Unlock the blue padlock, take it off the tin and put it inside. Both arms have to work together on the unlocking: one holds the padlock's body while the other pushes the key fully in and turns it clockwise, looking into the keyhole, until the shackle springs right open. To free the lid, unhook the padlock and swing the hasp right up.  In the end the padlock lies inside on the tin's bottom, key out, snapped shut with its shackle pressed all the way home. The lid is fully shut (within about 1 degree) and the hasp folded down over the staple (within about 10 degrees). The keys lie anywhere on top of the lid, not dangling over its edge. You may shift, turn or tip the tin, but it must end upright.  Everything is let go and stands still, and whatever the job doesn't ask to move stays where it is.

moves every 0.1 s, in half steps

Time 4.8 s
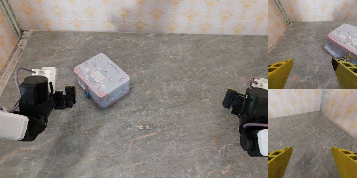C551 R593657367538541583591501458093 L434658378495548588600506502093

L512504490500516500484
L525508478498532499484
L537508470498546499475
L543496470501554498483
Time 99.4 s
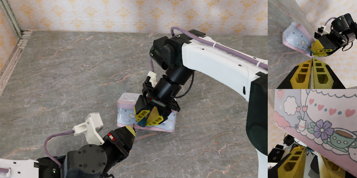C551 R505644335447576462584553488023 L498639328555525580548412494000

R487492491496498507490 L511514474494518502500
R488492493496500507490 L513516473494518502500
R488492493496500507490 L515516473494520502500
R489492493498500507490 L513516475494518502500
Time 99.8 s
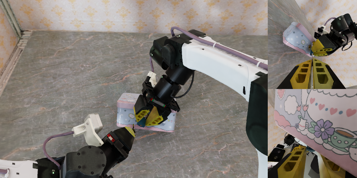C551 R505643335446575462583554488023 L498640327555525579548413494000

R490494495 L514514479494518502500
R493496496 L516508483496516501500
R494496500 L512506486496512501500
R496498501 L508504491498508501500
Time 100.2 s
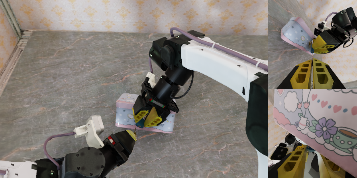C551 R504643334445573461582555487023 L499641325560527576548413493000

L505502494
hold
R499498504
R499498504
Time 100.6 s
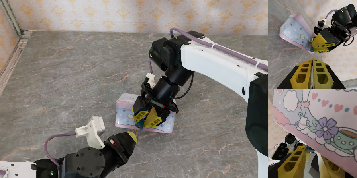C551 R504643334444573460582556487023 L500641324561528574548413493000

R499498504
R501498504
R501498504
hold
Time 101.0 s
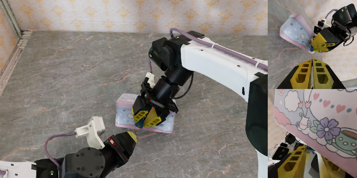C551 R503643334444573461582556488023 L500641324561528574548413493000

hold
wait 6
L480492498
L460484491503502503500
L448480493506508513500
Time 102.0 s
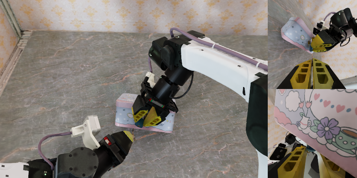C551 R504643334444573461582556488023 L496638324562525575546412491000

L445486498509514524500
R505512488508500491490 L451498502512522538500
R508522477516498483490 L450512507515526548500
R511532467523498474490 L453518504516532554500
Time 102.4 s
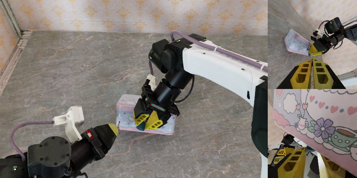C551 R505644331448577464585553491023 L488632326564525572553418481000

R508536470527498473490 L458516498517534555500
R510540478531500472490 L461512497514538554500
R512542486533502471490 L466504498516540552500
R516544491533502471490 L468496504516540547500
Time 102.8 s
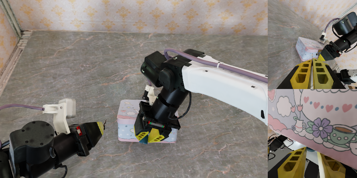C551 R507649324460588473591541499023 L479634328565535567569435468000

R517546495535502471490 L470496503518542545500
R520548498535502471490 L471498502517544543500
R521548500536502468490 L471494502519546540500
R522546504537504470490 L474488504520548538500
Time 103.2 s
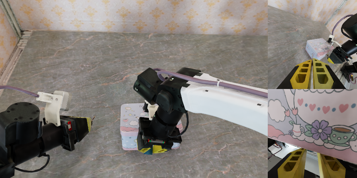C551 R510656319474595485596527506023 L471635332564545562576455454000

R523544508537504470490 L476486503520548538500
R522540510534504473490 L478488503520550538500
R521536514534504475490 L476490503519550536500
R519534515533504477490 L473490506519548536500
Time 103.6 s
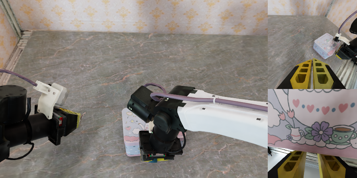C551 R513662316486599497598514510023 L464635336563554556575475438000

R519534515533504477490 L473488506519548536500
R515532516531504478490 L473488508521548535500
R513530517531504478490 L469488509521546533500
R513526515526504482490 L484488501515536523500
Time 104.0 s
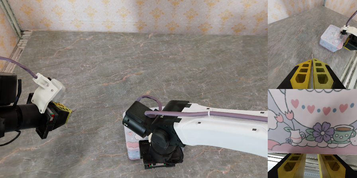C551 R515666315495600507599505512023 L457635340561562550566495425000

R514526512520504483490 L498486494510526512500
R518522511513504488490 L509486489504518501500
R519520509507504489490 L508482493501512498500
R522516510506502492490 L509480495500508494500
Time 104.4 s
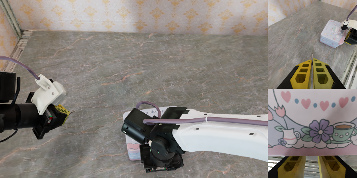C551 R516668314498599510599501511023 L456636339561564547560501420000

R523508514506502492490 L510480497500506494500
R524500516511502495490 L508484498498504494500
R523494520515502495490 L504492499
R522494525526500496490
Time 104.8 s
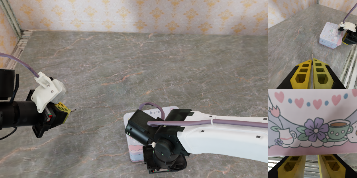C551 R519668314497599512599501511023 L458634338564562545558500418000

R517492528534500496490
R511496528543502497490
R500498529548502498490
R494500529550504499490
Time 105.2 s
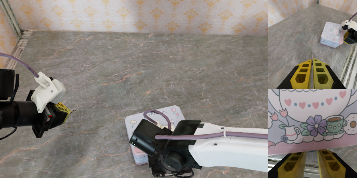C551 R521668314497597526599500512023 L458634338564563545558499418000

R493500533552506501490
R492498536556506504490
R493496538556508506490
R493494538556508506490
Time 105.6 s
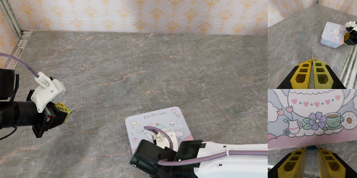C551 R521670314496590544599498513023 L458634338564563545558499418000

R493494538556508506490
R492492536545508505490
R493488533533508505490
R493486531525510505490
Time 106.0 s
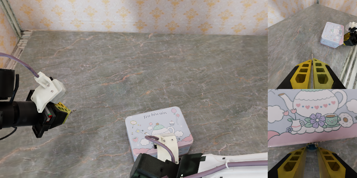C551 R520670316494582557599499513023 L458634338564563545558499418000

R497490526519508501490
R501492523516506499490
R500492521516506499490
R501494518514506498490
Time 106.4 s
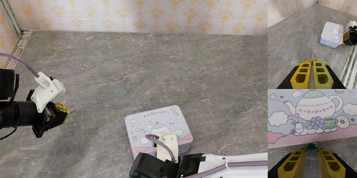C551 R519669318493580560599500511023 L458634338564563545558499418000

R504498513511504497490
R504502507507502496490
R503504503
hold
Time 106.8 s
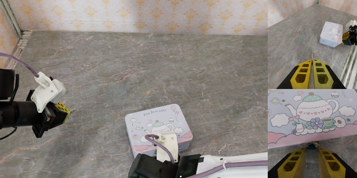C551 R520669319495577564600499509023 L458634338564563545558499418001

hold
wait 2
R505504496485500498490
R508506493472500496490
R509506487460500493490
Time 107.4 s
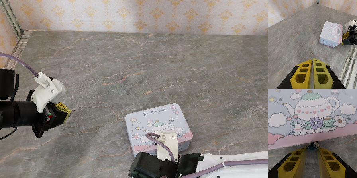C551 R520669320496579561600499508023 L458634338564563545558499418001

R507504483452498494490
R507504475449498490490
R510508470447496489490
R514510464443496486490
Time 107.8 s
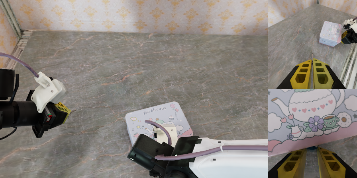C551 R520669320499589546600499505023 L458634338564563545558499418001

R519508461443498486490
R521504460448498487490
R521502458450498488490
R519498459459496489490
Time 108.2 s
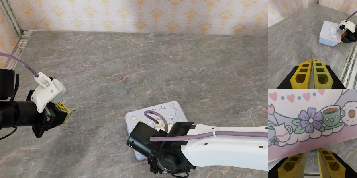C551 R522670318504596529600495503023 L458634338564563545558499419001

R516496462466496491490
R514494464472496492490
R513492467474498491490
R512486469476502491490
